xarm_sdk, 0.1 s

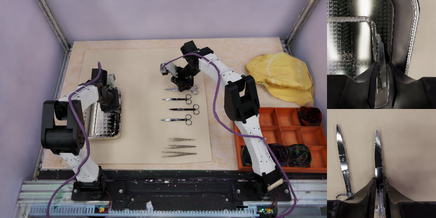R 461 -16 20, 0 54 -84, 100 -3 -2, 11. L 344 269 23, 34 -17 -93, 7 -98 21, 15. Camera -162 27 960, 48 3 -88, 1 -100 -3
right.set_servo_cartesian([461.2, -15.6, 19.9, -178.9, -32.5, 87.8])
right.set_gripper_position(105)
left.set_servo_cartesian([343.8, 269.4, 23.0, 167.3, -18.4, 8.3])
left.set_gripper_position(145)

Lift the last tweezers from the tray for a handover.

right.set_servo_cartesian([461.9, -15.9, 21.1, -179.1, -32.6, 87.8])
right.set_gripper_position(0)
left.set_servo_cartesian([346.1, 270.0, 24.8, 167.3, -18.8, 8.4])
left.set_gripper_position(136)
